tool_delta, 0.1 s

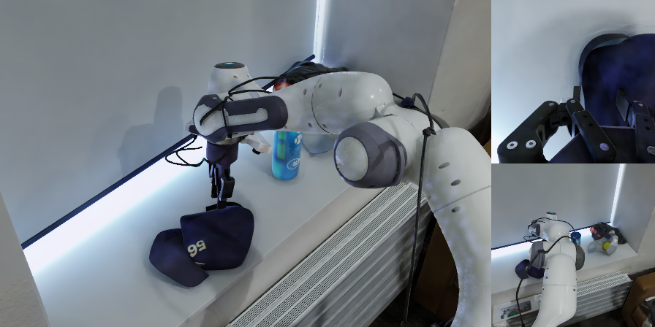R -64 1029 1026, -8 97 -23, 32 -20 -93, 47. Camera 1081, 0 66 75, 100 0 0

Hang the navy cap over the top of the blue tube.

R501489515500502497499
